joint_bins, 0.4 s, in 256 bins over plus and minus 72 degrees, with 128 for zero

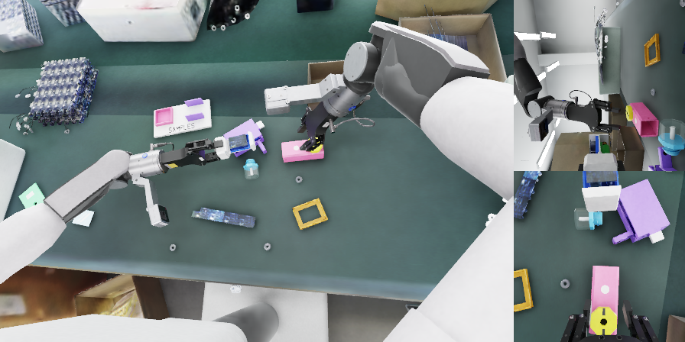R joints 95 42 -127 -71 48 0 56, 464 -176 90, -6 44 -89, 99 12 -1, 39. L joints -32 39 63 -69 67 -44 39, 420 13 130, 20 -98 1, 2 0 -100, 40. Camera 152 -204 737, 33 19 -92, 6 -98 -18

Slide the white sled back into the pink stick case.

126 129 127 129 126 126 126 140 128 128 128 128 128 128 128 100
